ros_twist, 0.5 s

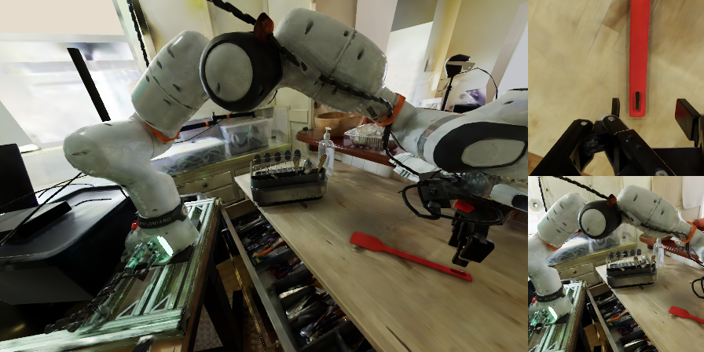R 737 -213 67, 0 1 -100, 68 73 0, 52. Camera 291 -451 451, 5 90 -43, 99 -11 -11

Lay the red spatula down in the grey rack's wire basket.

twist: {linear: {x: -0.001, y: -0.001, z: -0.045}, angular: {x: 0.00, y: 0.00, z: 0.00}}
gripper: {position: 0.052}
